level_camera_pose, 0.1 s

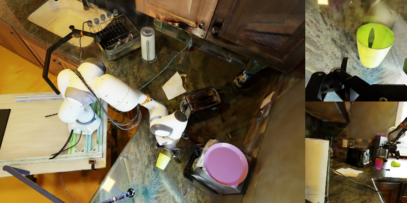R 95 1174 241, -16 94 -31, 89 0 -45, 88. Camera 1281, 2 89 45, 100 -2 0
R524793310484594469589500455088

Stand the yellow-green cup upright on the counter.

R524795309484594469589500455088
